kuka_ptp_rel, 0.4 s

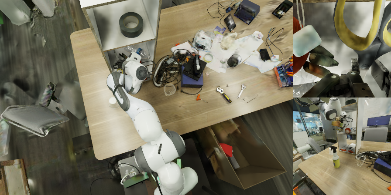R joints 19 26 -10 -96 47 161 -34, 810 140 380, 64 28 -71, -19 96 20, 19. Camera 239 118 1427, 26 -8 -96, -25 -97 2

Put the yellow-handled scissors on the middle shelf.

PTP_REL {A1 -0.52, A2 3.75, A3 -0.23, A4 4.82, A5 -0.29, A6 -1.27, A7 0.81}
GRIP(0.4)
